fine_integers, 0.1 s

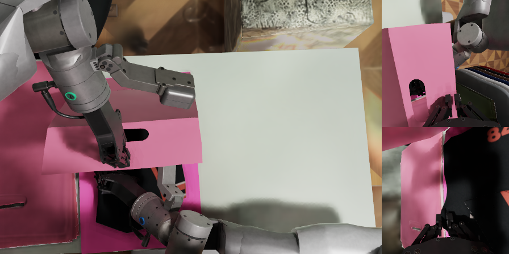R 279 228 62, 51 67 -54, 7 -66 -75, 9. L 268 154 280, -46 -21 -86, -87 -8 48, 6. Camera 166 52 985, 21 0 -98, 1 -100 0
27939,22754,6176,-22067,1962,-6414,894,26828,15392,28007,19937,-17415,-2984,640

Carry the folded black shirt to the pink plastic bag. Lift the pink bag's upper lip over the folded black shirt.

27816,22767,5869,-22143,1895,-6440,0,26834,15385,28009,19939,-17419,-2980,0
